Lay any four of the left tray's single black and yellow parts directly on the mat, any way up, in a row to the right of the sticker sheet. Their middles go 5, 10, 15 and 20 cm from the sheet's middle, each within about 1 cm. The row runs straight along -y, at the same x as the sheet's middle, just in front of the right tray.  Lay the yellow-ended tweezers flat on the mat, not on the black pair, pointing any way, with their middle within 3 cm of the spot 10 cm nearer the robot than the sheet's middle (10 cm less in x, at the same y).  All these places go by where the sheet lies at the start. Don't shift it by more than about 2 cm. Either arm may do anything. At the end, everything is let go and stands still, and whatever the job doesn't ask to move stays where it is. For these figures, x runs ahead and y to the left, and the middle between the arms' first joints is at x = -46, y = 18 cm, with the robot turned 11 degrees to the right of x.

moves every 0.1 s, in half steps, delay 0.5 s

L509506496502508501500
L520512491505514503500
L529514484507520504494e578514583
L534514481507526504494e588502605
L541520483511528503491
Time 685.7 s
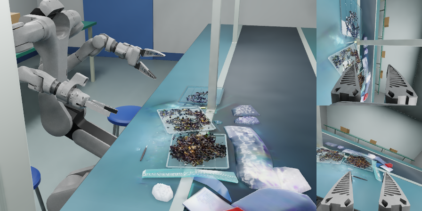C521 R456656628591534476487469406119e306621691 L508641746591535475535406497118e359650784

L545522482511528503495
L550526479512530505491e608462604
L555532479514534507493e617444606
L559532487514536507489
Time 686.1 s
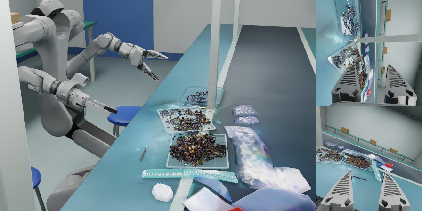C521 R456656628591534476487469406119e306621691 L513644743585539464537408489113e369651795

L559530489514536507493
L556526494514536505491e615410567
L548526496514536505494e611392562
L543528507516532504491
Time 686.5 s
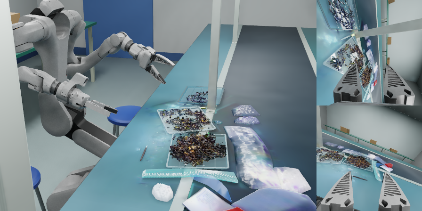C521 R456656628591534476487469406119e306621691 L522651738573546449538411474100e390645813

L541520508513532503494
L539512508511530503491e599404507
L540506512509528502494e598402497
L539502523511526501492
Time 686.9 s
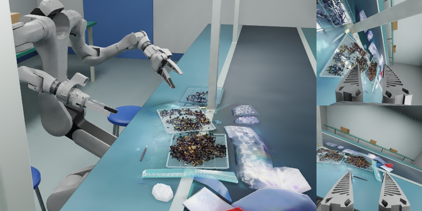C521 R456656628591534476487469406119e306621691 L533659735552555435533417456086e415629826

L538494517509526502495
L534492512515520500492
L533490508518514499495e563446471
L525498508522510498492e552444476
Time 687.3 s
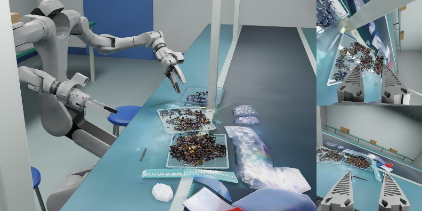C521 R456656628591534476487469406119e306621691 L537667734536562430526421444076e433615827

L530492519524508498494
L520502520527510499492
L516504512525512500495
L512506513525510502492e540440471
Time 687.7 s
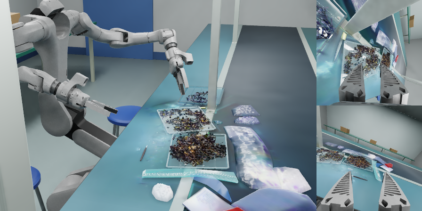C521 R456656628591534476487469406119e306621691 L540672737522572433520430431066e448605821

L516500521525510500494
L520492528524508498491
L513504532527510499494
L515510540531512500491
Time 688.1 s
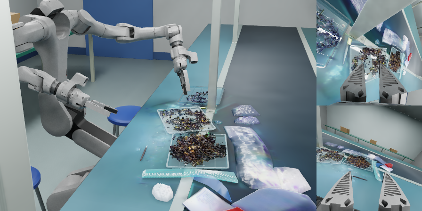C521 R456656628591534476487469406119e306621691 L542676741515585449515447416054e459595814

L513514542533514500493
L512520546537516501488
L507530552542516501491
L512528536531514500492
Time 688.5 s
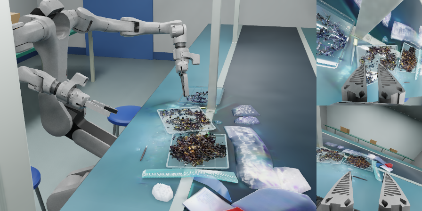C521 R456656628591534476487469406119e306621691 L543681748510594466509465407042e466585806

L511524520523510500500
L500534508511506501500
L499536504e507496480
L497524503e503492489
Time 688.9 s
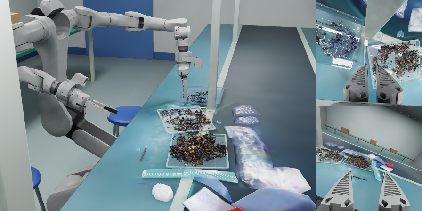C521 R456656628591534476487469406119e306621691 L542688758505599490501490401028e472579797

L512494497
L507494496
hold
hold
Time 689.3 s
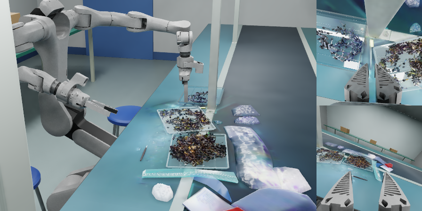C521 R456656628591534476487469406119e306621691 L542695761503600499496499400024e475578789

L501508502502498499493
L497516503500496500493
L493520504
L493520504
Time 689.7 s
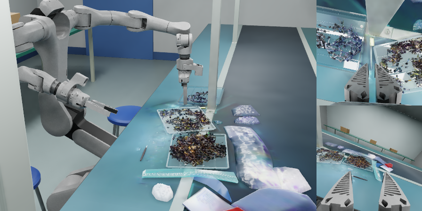C521 R456656628591534476487469406119e306621691 L544695761504600499496499400024e476577788

L497518503e504486491
L498516501e505482486
L510496491
L504500491
L499506498
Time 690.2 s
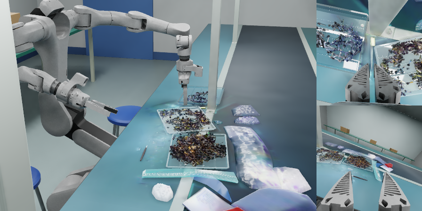C521 R456656628591534476487469406119e306621691 L543697762505600499498499400017e476578788

L498508499
L499508502e502490491
L499506502e502488491
hold
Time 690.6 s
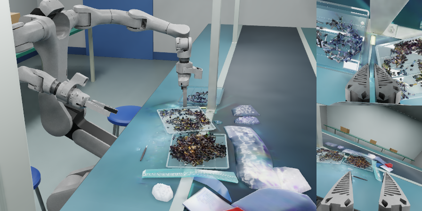C521 R456656628591534476487469406119e306621691 L543699762505600499498499400017e476576786

hold
hold
hold
hold
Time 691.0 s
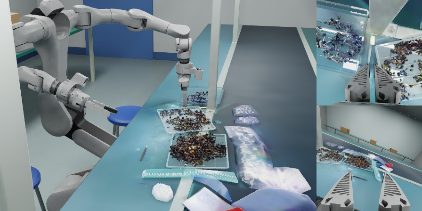C521 R456656628591534476487469406119e306621691 L543700762505600499497499400017e476576786

hold
L498496501
L498488501
L502486508500504500500
L505490513500510500500
L506494515502514499500
L505498511500516500500
L502500506500508500500e504490482
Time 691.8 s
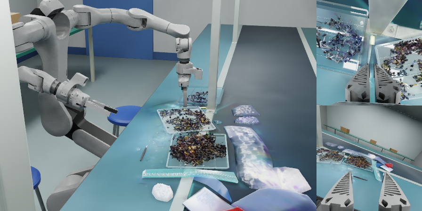C521 R456656628591534476487469406119e306621691 L543699762505600499497499400017e476575785

L496500501e503490487
L506490492
L502496491
L499500496
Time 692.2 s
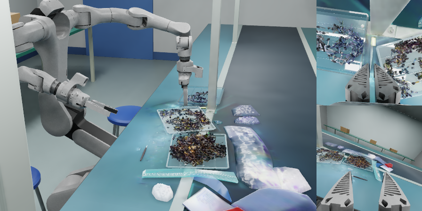C521 R456656628591534476487469406119e306621691 L545698764506600499488500401017e476574784

L497502497
L498502499
hold
hold
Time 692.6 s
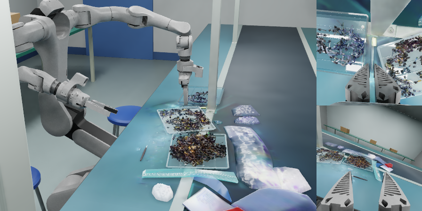C521 R456656628591534476487469406119e306621691 L545698765505600500488500401017e477572783

hold
L500506500
L501510502
L501512502
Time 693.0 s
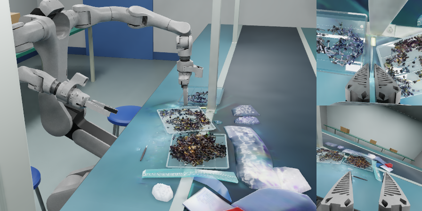C521 R456656628591534476487469406119e306621691 L545698764505600499488500401017e477573783

L501510504e504502484
L501510502e504500482
L506500492
L504498493
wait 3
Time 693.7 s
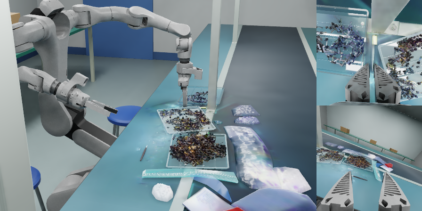C521 R456656628591534476487469406119e306621691 L544701765505600500488500401017e477573781

hold
L499502498
L500504500
hold
Le501502489
Le501502489
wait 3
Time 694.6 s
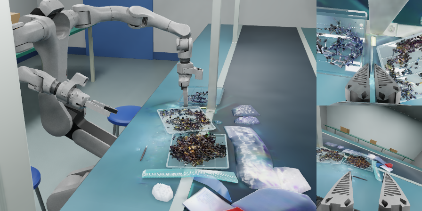C521 R456656628591534476487469406119e306621691 L545701764505600499488500401017e477573781

L500500500500502500483
L500498500500502500483
hold
hold
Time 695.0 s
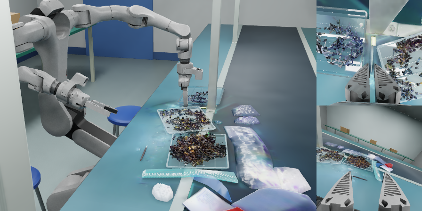C521 R456656628591534476487469406119e306621691 L545701765505600499488500401017e477572780

hold
hold
hold
hold
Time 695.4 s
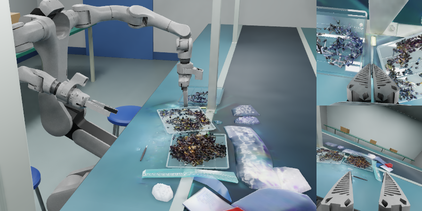C521 R456656628591534476487469406119e306621691 L545701765505600499487500401004e477572780

L500492506
L499484513
L495468514
L490456515
L488452509
L489454507e489466520
L495474503e493478506
L506486498
L501496498
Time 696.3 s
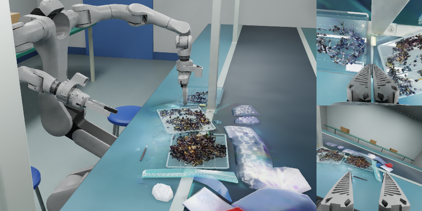C521 R456656628591534476487469406119e306621691 L543695767505600499487500401004e476568783

hold
hold
hold
hold
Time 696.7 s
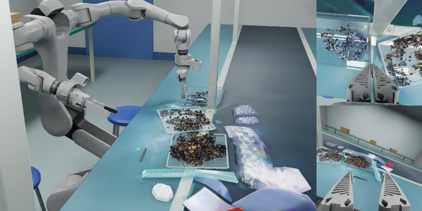C521 R456656628591534476487469406119e306621691 L542690768505600500486500401004e474564787

hold
hold
hold
L493482498
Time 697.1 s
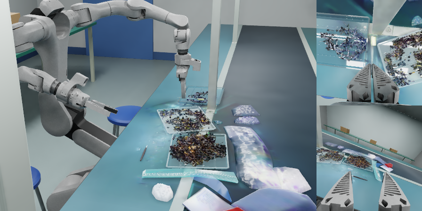C521 R456656628591534476487469406119e306621691 L542690767505600499487500401004e474563787

L484466496
L469456461500518500497
L454456425500534500497
L444466397498546501497
L444478389500552500497
L437486380500554500497
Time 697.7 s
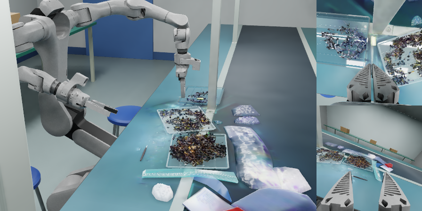C521 R456656628591534476487469406119e306621691 L540687767505600499487500401004e473561788

L437488378500554500497
L437494380500554500497
L434502381502554501497
L432510381502554501497e510496421
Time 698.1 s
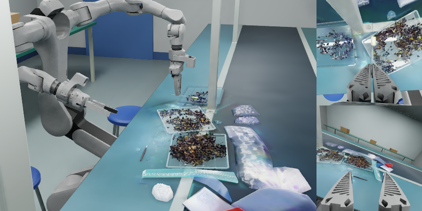C521 R456656628591534476487469406119e306621691 L529680745504600497455499411004e472555787

L432516381501554502497e506498414
L434518381501554502497
L434524381502554501497
L434534391502550501497
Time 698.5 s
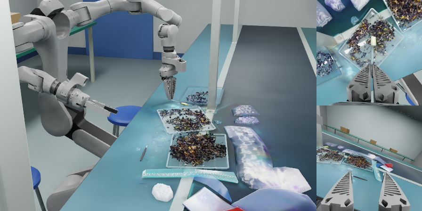C521 R456656628591534476487469406119e306621691 L517678719504600495426500433004e474554776

L434536397502546501497
L436536399502546501497e476504399
L440536396501546502497e463496390
L448528388498546501497
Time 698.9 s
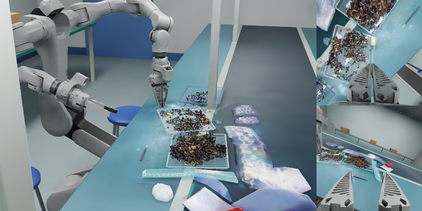C521 R456656628591534476487469406119e306621691 L505681694502600494406500465004e474555759

L448528388499544498497
L455534417500534500497
L465538445500528500497
L485532473500514500497
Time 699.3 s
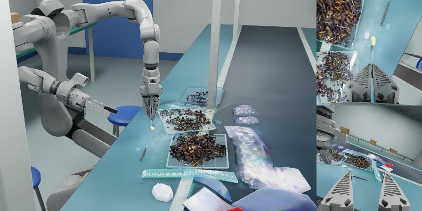C521 R456656628591534476487469406119e306621691 L494688677499600495400499493004e471558742

L491524490
L498522501
L498522501
L502514499
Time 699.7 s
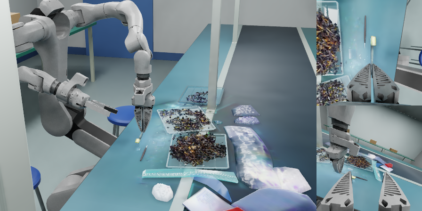C521 R456656628591534476487469406119e306621691 L486694660499600495402500518004e464561727

L504506499
L504502499499502498517
L502502499500502500517
L500500500500500500513
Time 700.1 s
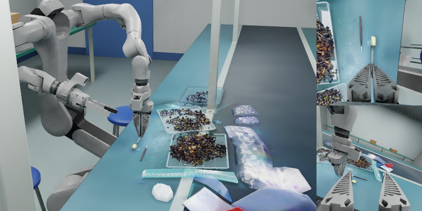C521 R456656628591534476487469406119e306621691 L485699659498600495402499519004e462564724

hold
hold
hold
hold
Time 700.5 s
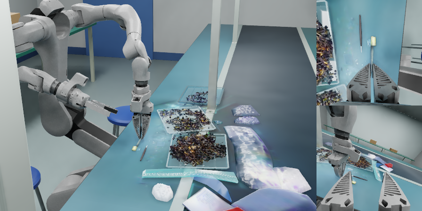C521 R456656628591534476487469406119e306621691 L485699658498600495402499520017e462565724

hold
hold
hold
hold
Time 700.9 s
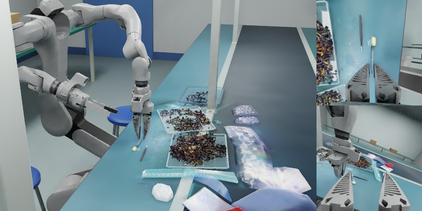C521 R456656628591534476487469406119e306621691 L485699658498600495402499520018e462564724

L500486500500510500500
L502472499502518499500
L519452509501532498500
L530440519499546496500
L549444539499550496500
L563454552499550498500
L566468555500550500500
L564476554499548498500
L560490555499546498500
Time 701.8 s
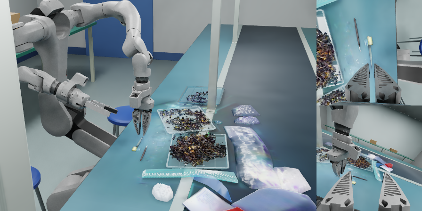C521 R456656628591534476487469406119e306621691 L488691662498600497411499545018e463557728

L557498553500546500500e525510541
L557510553500546500500e526522535
L554524556502542499500
L552532555502540501500
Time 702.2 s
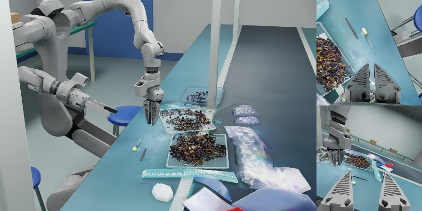C521 R456656628591534476487469406119e306621691 L499686672498600498429500570018e465551735

L549536551502540501500
L531534537500528500500
L513530519500516500500
L506516509500506500500
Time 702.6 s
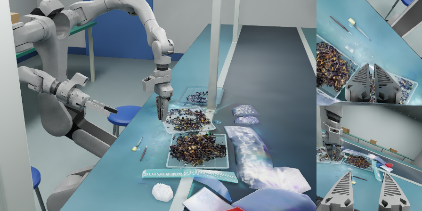C521 R456656628591534476487469406119e306621691 L511689684499600499459500591018e470555742

L503506503
hold
hold
hold
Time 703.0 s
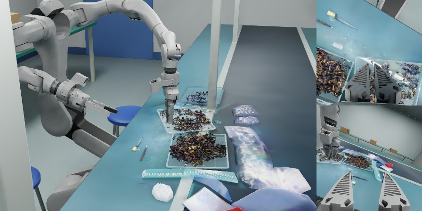C521 R456656628591534476487469406119e306621691 L517694690499600499475500597018e472560743

hold
L501508502
L497514503
L496514501
L498514501
L500512500
L502510501
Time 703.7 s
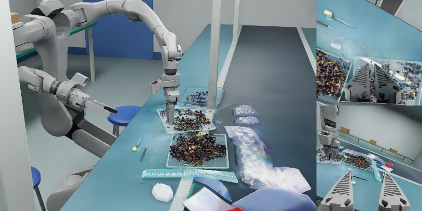C521 R456656628591534476487469406119e306621691 L517696691498600499475500597018e472561743

L502508501
L502508501
L502508501
L502506501
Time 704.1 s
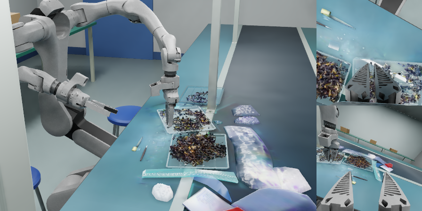C521 R456656628591534476487469406119e306621691 L516698690498600499476500597018e472563743

L502504501
hold
hold
hold
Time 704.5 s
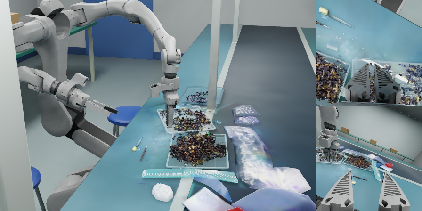C521 R456656628591534476487469406119e306621691 L516700691498600499476500597018e473564743

hold
hold
L500502500
L500504500
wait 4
L500500500500502500482
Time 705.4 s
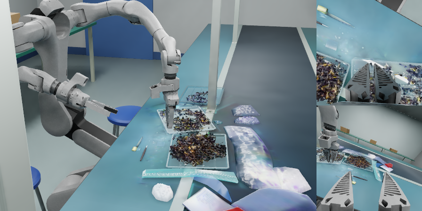C521 R456656628591534476487469406119e306621691 L516700691499600500476500597018e473564742

L500498500500502500482
L498498499501500502495
L498498499500500500495
L496468499500500500495
L499438498
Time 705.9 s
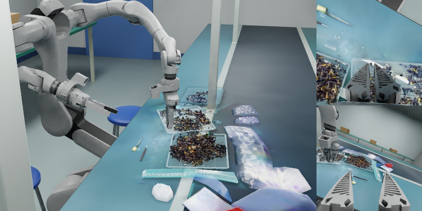C521 R456656628591534476487469406119e306621691 L516700691499600500476500597005e473564742

L506452498
L504480499
L498496499
L496496499
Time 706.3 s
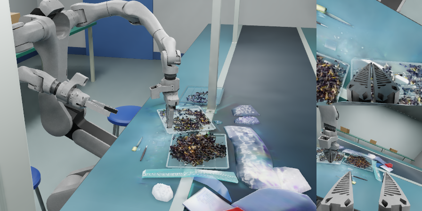C521 R456656628591534476487469406119e306621691 L516699691498600500477500597006e472563743

L496496499
hold
hold
hold
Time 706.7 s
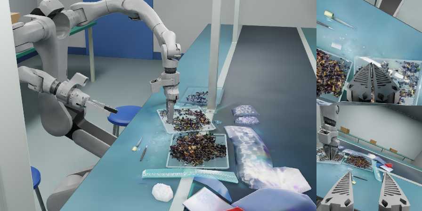C521 R456656628591534476487469406119e306621691 L517693691499600500476500597006e472559744

hold
L499496488499492502495
L496492476497484503495
L492488453495468505495
L484482432492454508495
L483482418489448507495
L483484418491444506495
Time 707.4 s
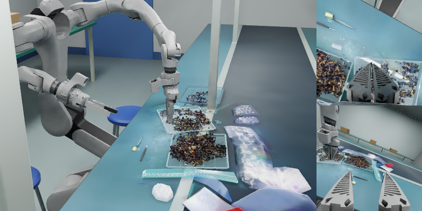C521 R456656628591534476487469406119e306621691 L516692690498600499474500597006e472559743

L483492418490444509495
L485498419490444509495
L487506427490442509495
L488512429489442507495
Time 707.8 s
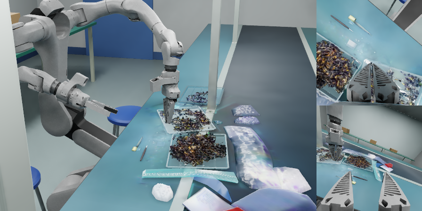C521 R456656628591534476487469406119e306621691 L513687674494599490442504581006e470560740

L487520435492442508495
L486526438492444508495
L483538428492444508495
L480544423492446508495
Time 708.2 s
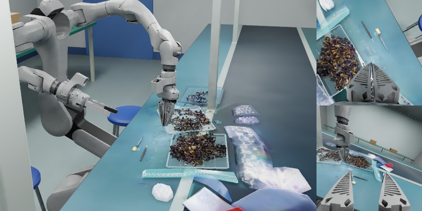C521 R456656628591534476487469406119e306621691 L510685658493598480416505555006e469561735

L482546449494460508500
L489542480497474505500
L497534497499488502500
L496528501
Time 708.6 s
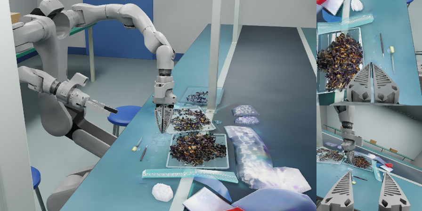C521 R456656628591534476487469406119e306621691 L509688643497595470401502515004e467567730

L502524499
L502522501
L502514501
L505508503
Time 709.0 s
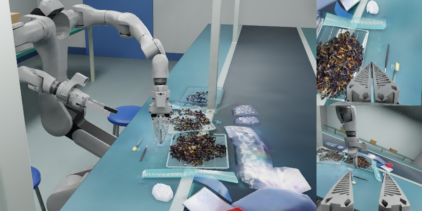C521 R456656628591534476487469406119e306621691 L507695636500594466400498495004e465574725

L505506503501500498514
L505504503501500498513
L505504503501500498511
L505504503
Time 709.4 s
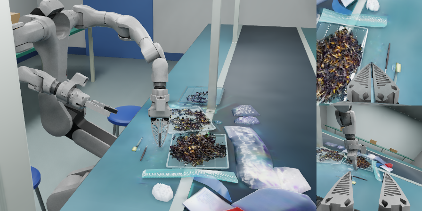C521 R456656628591534476487469406119e306621691 L506698635499594466400497494004e464576724

L505504503e503508505
L505502503e503508505
L497504503
hold
